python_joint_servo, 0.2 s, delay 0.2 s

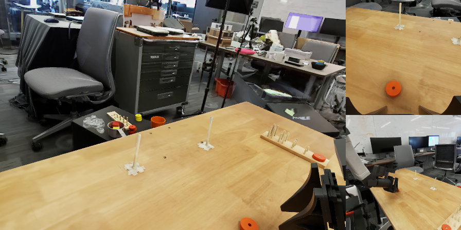R joints 23 98 27 43 -1 0, 358 154 47, 81 36 -47, 40 -92 -1, 53. Camera 292 550 385, 67 -60 -43, -61 -78 13
arm.servo_j([0.399, 1.706, 0.479, 0.743, -0.014, -0.006])
arm.gripper.move(0.053)

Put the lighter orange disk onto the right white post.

arm.servo_j([0.450, 1.724, 0.522, 0.754, 0.003, 0.000])
